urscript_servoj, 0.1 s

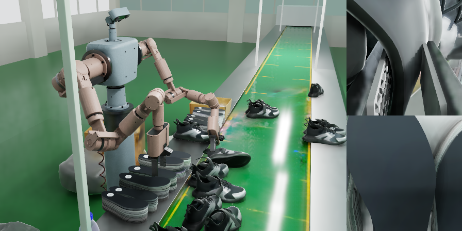R joints -54 65 89 -103 32 137 9, 423 -416 154, 0 0 -100, 1 -100 0, 82. L joints -117 -91 122 -65 -67 53 -10, 549 33 53, 20 -86 -48, -9 -50 86, 16. Camera 948 -1676 890, -32 88 -34, 94 34 0
servoj([-0.9413, 1.1293, 1.5555, -1.8028, 0.5520, 2.3945, 0.1544]) # right
rq_move(0) # right
servoj([-2.0397, -1.5969, 2.1272, -1.1270, -1.1756, 0.9282, -0.1792]) # left
rq_move(206) # left

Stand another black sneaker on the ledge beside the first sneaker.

servoj([-2.0349, -1.5731, 2.1390, -1.1999, -1.1513, 0.9468, -0.2448]) # left
rq_move(255) # left
